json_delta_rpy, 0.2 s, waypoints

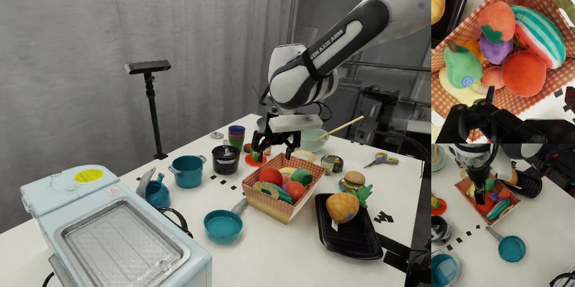R 639 -107 157, 0 0 -100, 64 77 0, 88. Camera 355 531 563, 57 -69 -46, -77 -64 1

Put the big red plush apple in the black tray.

{"arm": {"position": {"x": 0.6, "y": 2.3, "z": -39.9}, "rotation": {"roll": -0.1, "pitch": -0.3, "yaw": 0.0}}}
